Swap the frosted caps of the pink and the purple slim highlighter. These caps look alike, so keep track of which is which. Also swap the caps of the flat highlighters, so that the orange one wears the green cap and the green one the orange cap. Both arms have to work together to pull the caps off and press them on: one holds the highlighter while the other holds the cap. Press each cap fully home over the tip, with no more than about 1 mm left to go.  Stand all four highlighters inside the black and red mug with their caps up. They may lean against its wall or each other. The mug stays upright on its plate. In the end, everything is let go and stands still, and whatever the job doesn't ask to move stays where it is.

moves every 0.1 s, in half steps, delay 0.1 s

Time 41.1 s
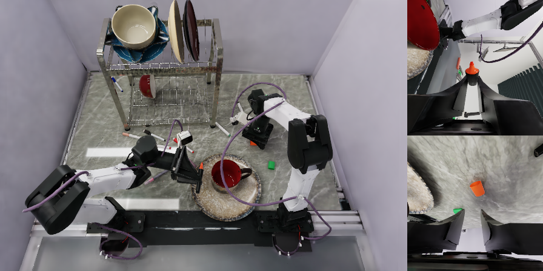C559 R566726373497600499554502584043 L503681319598503479504400504026

R527490452499616496500
R525490456501616496500
R526490462505616495500
R525494464505616495500
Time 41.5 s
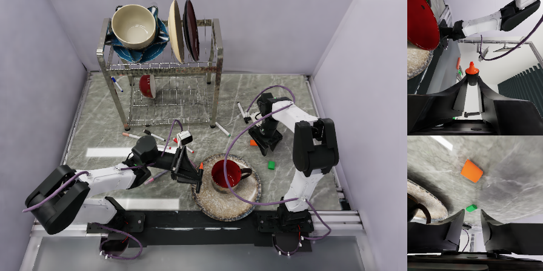C559 R569726364498600497589503545043 L503681319598503479504400504026

R527496464505612495500
R528496469507608495500
R524496478509586496500
R521496484509566496500
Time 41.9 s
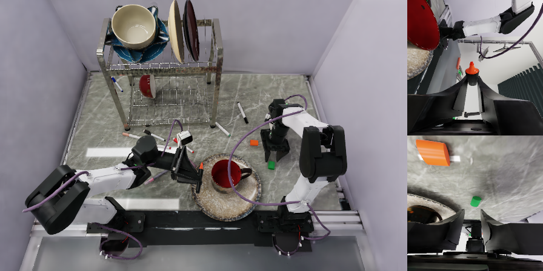C559 R573727355499600495600501495043 L503681319598503479504400504026

R512496500509540496500
R507496507509524496500
R504496513509512496500
R506494513507508495500
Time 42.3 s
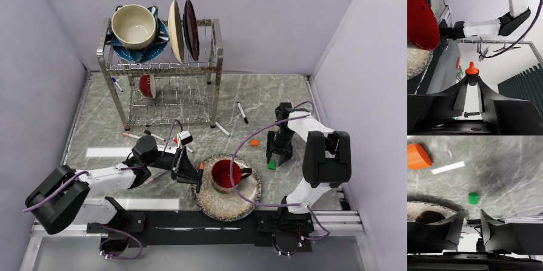C559 R573727354499600496598500480043 L503681319598503479504400504026

R506494511507506495500
R506492513507504495500
R506492511507502495500
R506494509505500497500
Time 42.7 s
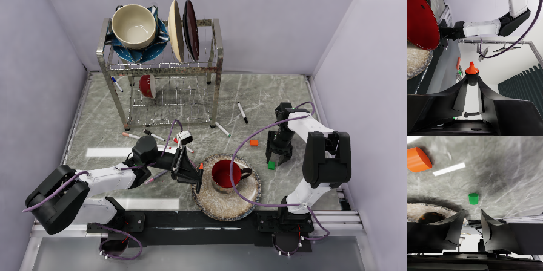C559 R573727354500600498597500477043 L503681319598503479504400504026

R505496507
R503498505
R503498505
R501498504
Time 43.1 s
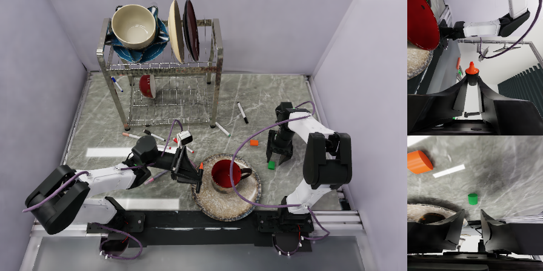C559 R573726355501600499597499477043 L503681319598503479504400504026

R501498504
R501498504
R501498504
R499500504
R499498506
R499500504
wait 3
